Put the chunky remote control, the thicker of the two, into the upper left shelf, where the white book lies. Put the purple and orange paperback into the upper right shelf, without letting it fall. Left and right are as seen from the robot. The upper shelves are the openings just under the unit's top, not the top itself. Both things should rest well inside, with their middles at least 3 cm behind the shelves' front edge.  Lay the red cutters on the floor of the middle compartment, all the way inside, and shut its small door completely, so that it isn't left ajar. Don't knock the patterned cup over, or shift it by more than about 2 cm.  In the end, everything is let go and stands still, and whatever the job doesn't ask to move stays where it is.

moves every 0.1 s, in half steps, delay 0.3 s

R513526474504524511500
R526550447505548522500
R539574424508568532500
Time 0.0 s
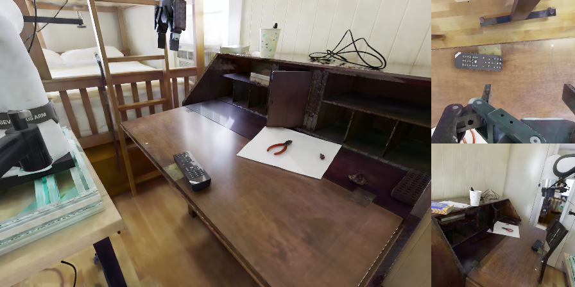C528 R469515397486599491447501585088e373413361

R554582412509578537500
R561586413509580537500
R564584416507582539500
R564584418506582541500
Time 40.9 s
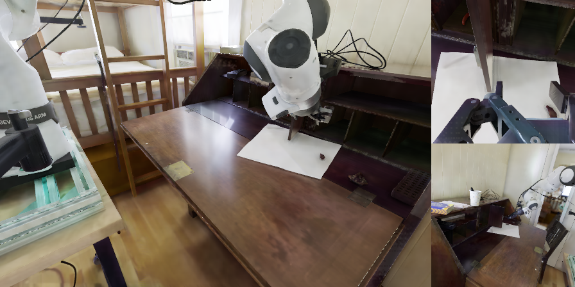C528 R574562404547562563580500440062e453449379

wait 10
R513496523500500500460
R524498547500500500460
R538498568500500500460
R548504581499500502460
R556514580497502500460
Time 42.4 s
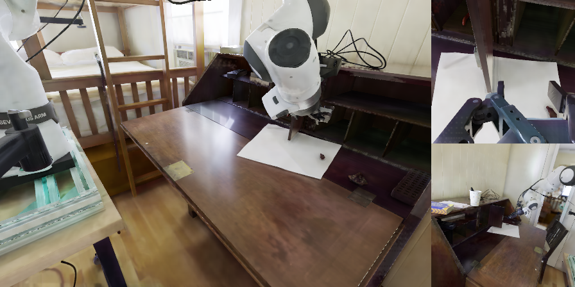C528 R575561406547561564581500441050e453449380

R562522577496504502469
R512526566496506502479
R465526557497506500488
R434520568497508500500
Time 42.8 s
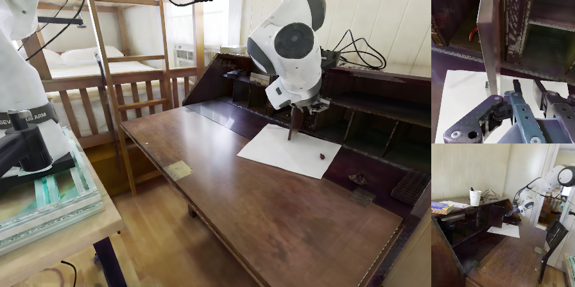C528 R579558419545561565582501442013e453451384

R414512580497510498500
R416504597496510499500
R420498608496512499500
R440496615494512498500
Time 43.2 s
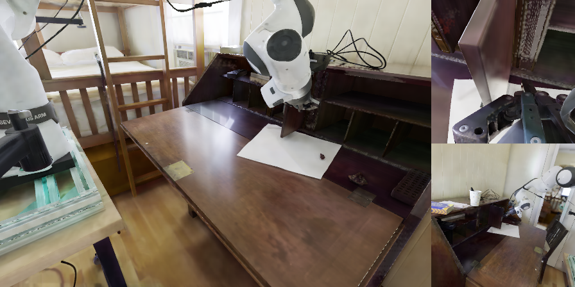C528 R575562428546561565580502440001e453452389

R456498618494512498500
R482502616494512498500
R505504613496512499500
R533508600496512499500
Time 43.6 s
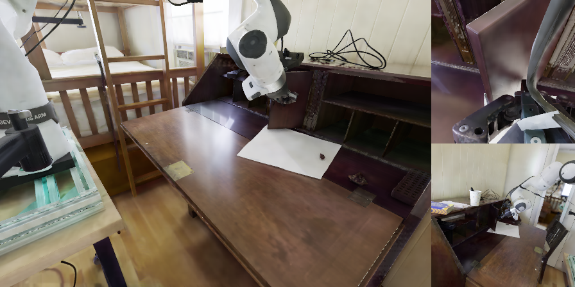C528 R565561448550561562577502436001e448448396

R553516591496514499500
R559524564497514500500
R557528545497512500500
R552528531497510500500
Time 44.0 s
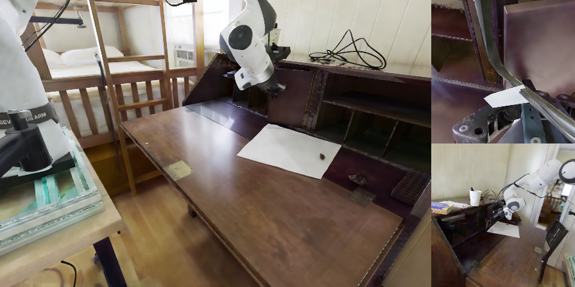C528 R564558465552561560575501434001e447450403

R551524522497510500500
R540520514496508499500
R529518508497508498500
R520518503497506498500
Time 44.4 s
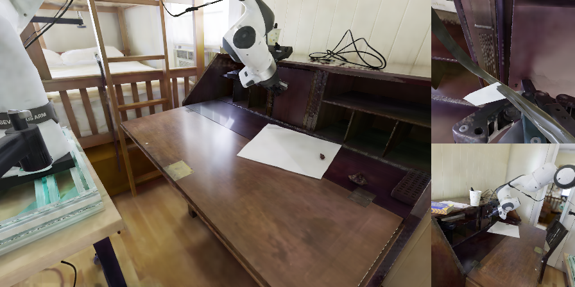C528 R569559471553561559574502432001e448456407

R518516504498506499500
R518516504498506499500
R518514504498506499500
R518514504498506499500
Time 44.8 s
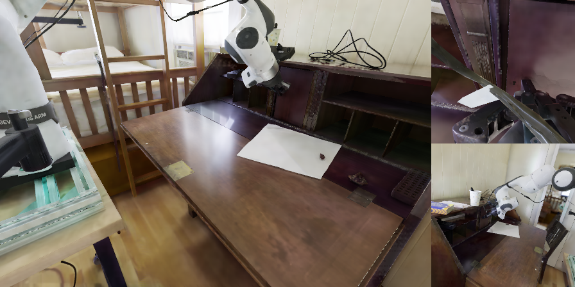C528 R571560472553562558573501432001e449459408

R516512505
R515508507
R500500500500500500500
R500500500
R498498499
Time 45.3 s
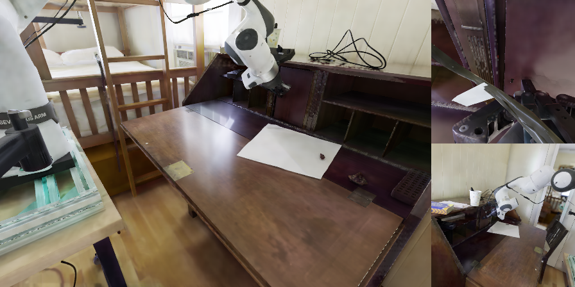C528 R572562472554562556572501430001e450460409

hold
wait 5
R456472491500500500540
R414448480500500500540
R388428493497484485540
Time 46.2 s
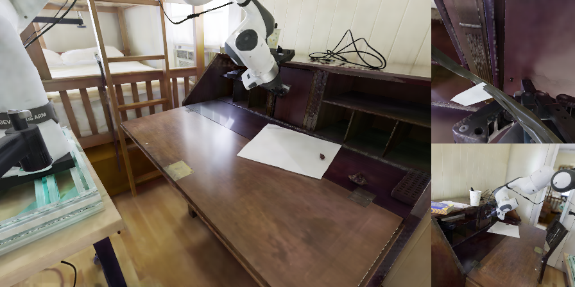C528 R572562472554563556572501430001e449459409

R371414505491468470538
R369412527489452456530
R374418541488442447521
R381424544486438443512
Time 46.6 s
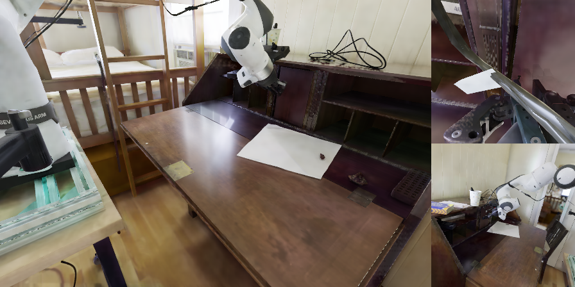C528 R564556473556559558574496433030e446452408

R386430545484438439500
R389430547486438438500
R389430547487438436500
R390430549487438436500
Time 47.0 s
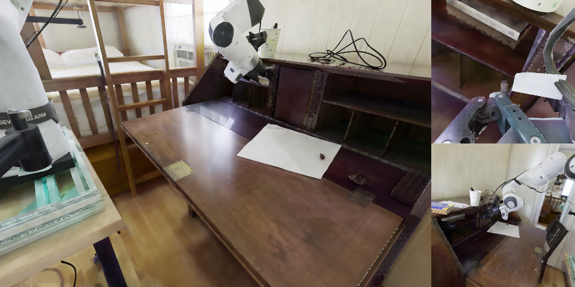C528 R551545483552547572586469458051e438441406

R390430549487438436500
R390432549486436438500
R390434549486436438500
R394442551487442439500
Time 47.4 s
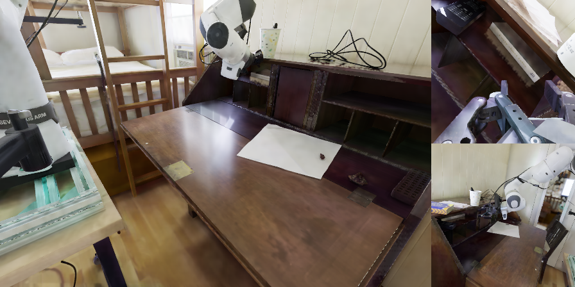C528 R539535495541535584579440486051e433436405

R397448556490446439500
R404466567496464443500
R412482576502482448500
R419494586508494451500
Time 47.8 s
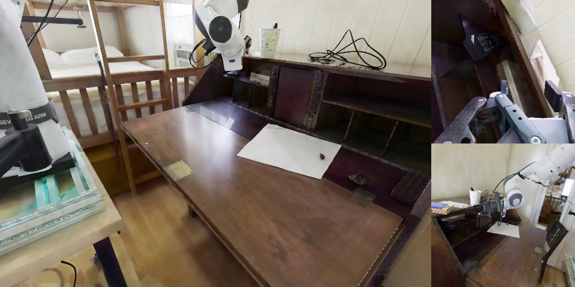C528 R529526504528530591559420508051e430433405

R423502592512500453500
R431508594512502453500
R440510593512504453500
R448510594513504451500
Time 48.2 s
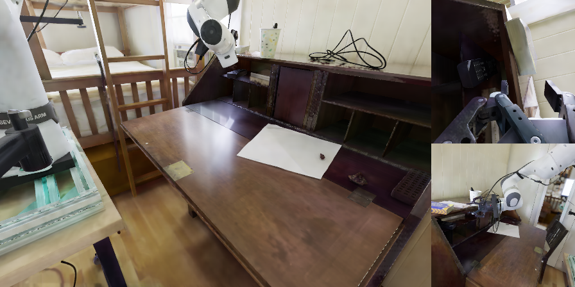C528 R517521521527519595532406510051e427433409

R453508598514506453500
R470508568509504466500
R484510536503502480500
R498506509501502488500
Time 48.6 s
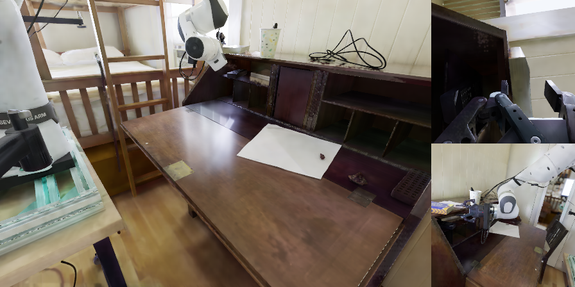C528 R508521536532504595509400502051e425437416

R505500497501502493500
R503498492
R499502492
R498502493
